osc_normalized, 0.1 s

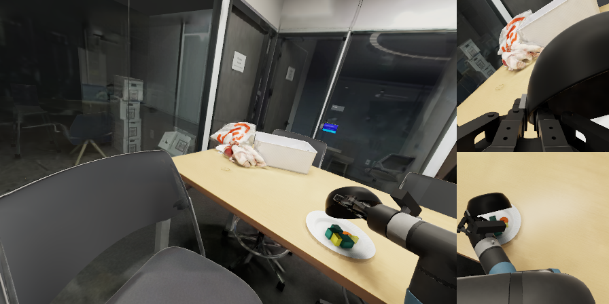R 557 78 169, 96 16 -21, 3 -85 -53, 6. Camera 93 543 442, 93 -15 -33, -10 -98 18

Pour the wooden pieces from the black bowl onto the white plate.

[0.004, -0.035, 0.028, 0.019, 0.083, -0.003, 1.00]
